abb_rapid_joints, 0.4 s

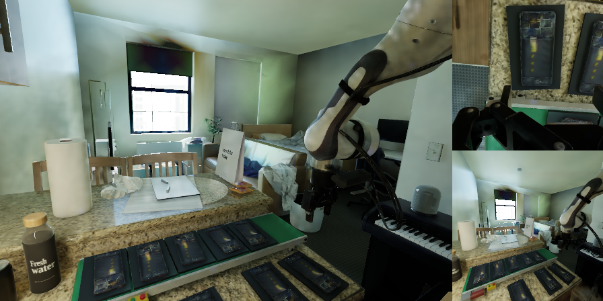R joints -7 -5 -9 -155 0 151 -18, 395 -110 208, 0 0 -100, -7 100 0, 89. Camera -20 470 547, 85 -48 -20, -48 -87 4
MoveAbsJ [-6.8,-5.3,-8.9,-154.9,-0.3,151.0,-18.2], vmax, fine, tool0;
g_MoveTo 88.6;

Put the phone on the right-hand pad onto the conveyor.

MoveAbsJ [-10.1,21.0,-2.7,-150.8,13.1,172.6,-29.0], vmax, fine, tool0;
